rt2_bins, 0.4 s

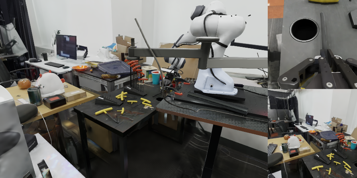R 361 -292 33, 20 66 -73, 96 -29 0, 11. Camera -63 1025 594, 44 -82 -37, -88 -47 -1

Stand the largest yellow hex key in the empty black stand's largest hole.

0 128 154 167 90 139 128 255
